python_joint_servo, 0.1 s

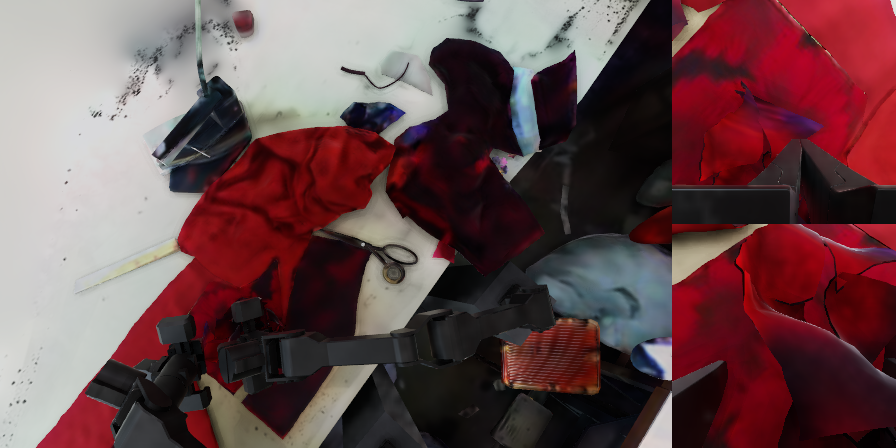R joints 50 150 128 -29 4 -5, 422 263 29, 45 45 -77, 79 -61 11, 86. L joints 15 126 110 -62 17 -36, 475 305 91, 28 -23 -93, 71 -60 36, 0. Camera 354 12 836, 10 -11 -99, -74 -67 0
right.servo_j([0.880, 2.611, 2.240, -0.513, 0.062, -0.091])
right.gripper.move(0.086)
left.servo_j([0.267, 2.208, 1.928, -1.074, 0.300, -0.635])
left.gripper.move(0.000)

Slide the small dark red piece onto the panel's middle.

left.servo_j([0.279, 2.213, 1.917, -1.070, 0.321, -0.626])
